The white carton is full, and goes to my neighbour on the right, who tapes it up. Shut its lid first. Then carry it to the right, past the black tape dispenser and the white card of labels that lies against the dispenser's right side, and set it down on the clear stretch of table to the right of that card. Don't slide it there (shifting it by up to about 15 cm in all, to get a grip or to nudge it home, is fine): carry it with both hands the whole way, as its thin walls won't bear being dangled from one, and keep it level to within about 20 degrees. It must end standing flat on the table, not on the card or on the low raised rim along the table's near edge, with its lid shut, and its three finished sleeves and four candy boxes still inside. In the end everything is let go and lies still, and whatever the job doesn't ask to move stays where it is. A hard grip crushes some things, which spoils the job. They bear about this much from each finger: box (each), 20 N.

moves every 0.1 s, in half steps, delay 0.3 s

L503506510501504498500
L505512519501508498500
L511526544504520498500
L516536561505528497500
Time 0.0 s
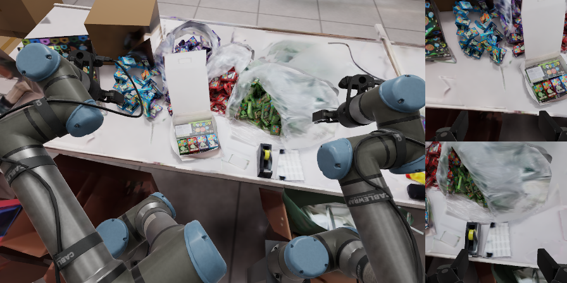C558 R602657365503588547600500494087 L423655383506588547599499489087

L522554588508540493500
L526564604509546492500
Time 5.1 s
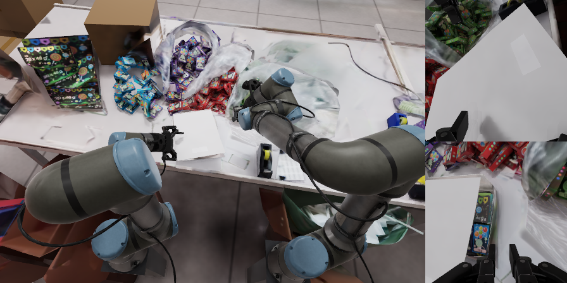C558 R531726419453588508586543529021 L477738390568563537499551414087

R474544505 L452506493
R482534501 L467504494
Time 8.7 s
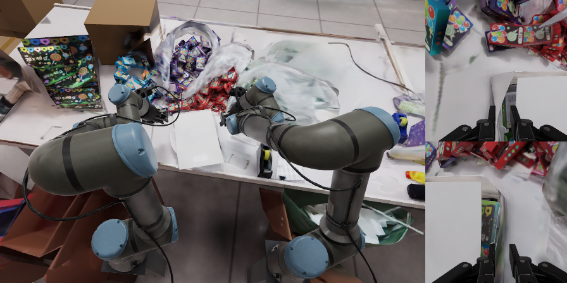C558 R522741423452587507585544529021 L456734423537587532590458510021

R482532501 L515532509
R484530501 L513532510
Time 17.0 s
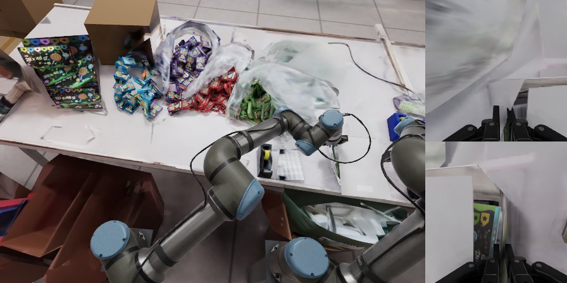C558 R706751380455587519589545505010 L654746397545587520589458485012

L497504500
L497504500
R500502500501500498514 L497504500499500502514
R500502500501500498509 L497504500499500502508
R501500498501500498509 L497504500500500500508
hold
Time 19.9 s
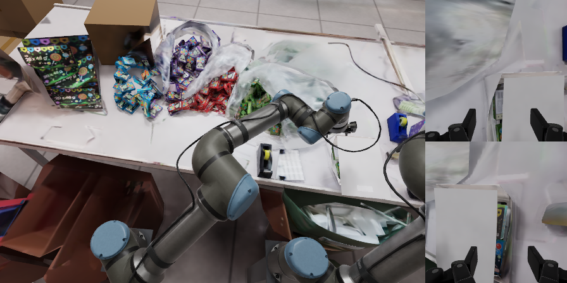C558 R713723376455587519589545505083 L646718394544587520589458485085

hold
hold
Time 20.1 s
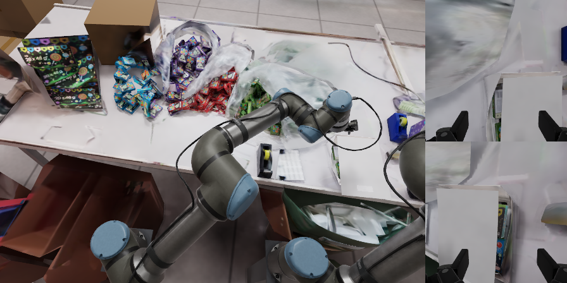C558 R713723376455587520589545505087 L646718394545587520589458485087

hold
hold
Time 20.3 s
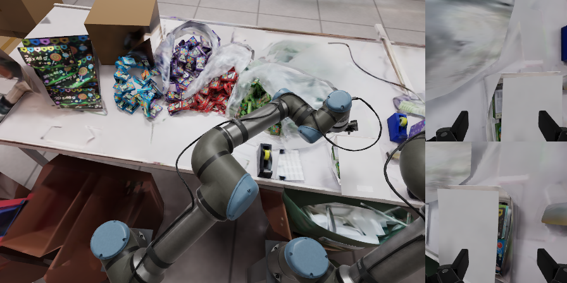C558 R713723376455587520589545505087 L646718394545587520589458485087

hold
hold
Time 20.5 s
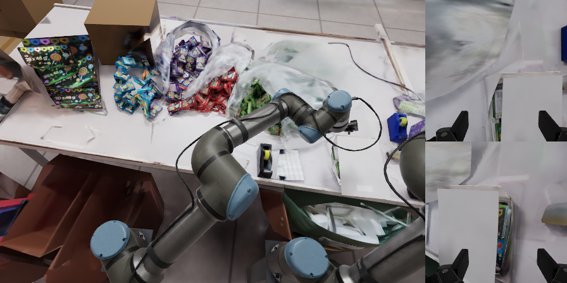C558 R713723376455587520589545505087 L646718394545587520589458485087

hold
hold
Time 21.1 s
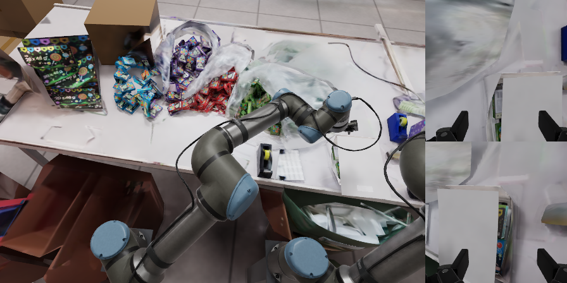C558 R713723376455587520589545505087 L646718394545587520589458485087

hold
hold
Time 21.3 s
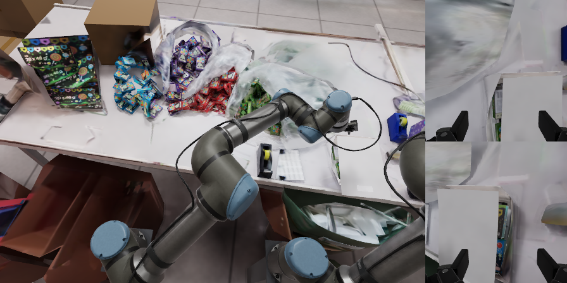C558 R713723376455587520589545505087 L646718394545587520589458485087

done
